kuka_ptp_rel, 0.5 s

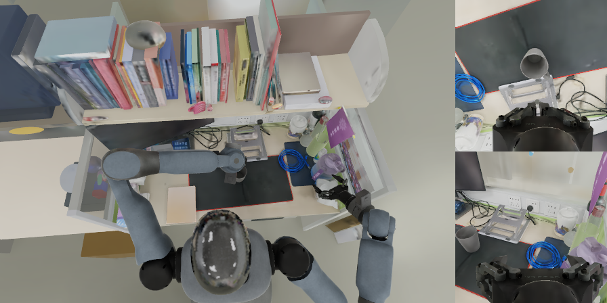R joints -127 51 108 121 49 -34 -51, 304 -459 276, 76 30 -58, 37 -93 0, 103. L joints 115 77 -99 -108 1 -8 61, 434 -89 276, 39 -14 -91, 26 97 -4, 8. Camera -8 -22 1305, 43 -2 -90, -7 -100 -2

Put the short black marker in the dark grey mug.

L: PTP_REL {A1 7.97, A2 3.16, A3 0.46, A4 5.87, A5 0.81, A6 -3.37, A7 1.88}
L: GRIP(0.0)
